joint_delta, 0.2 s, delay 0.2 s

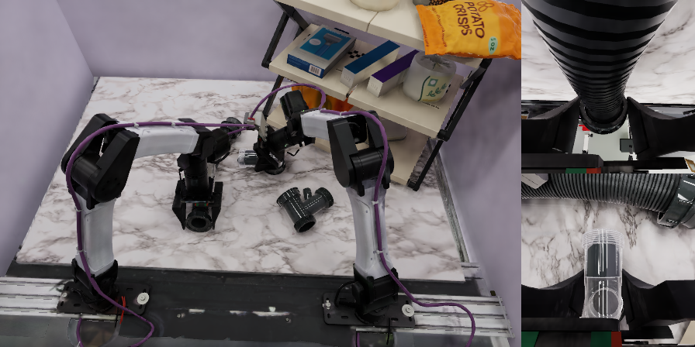R joints 21 126 87 -25 -46 -55, 410 -34 24, 3 79 -62, 100 -5 -2, 50. L joints -35 113 75 -65 10 -38, 195 108 29, -28 0 -96, 6 -100 -2, 67. Camera -261 -67 871, 59 2 -81, 4 -100 0

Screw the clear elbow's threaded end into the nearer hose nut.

R508431538381529511459 L525499590410557436459
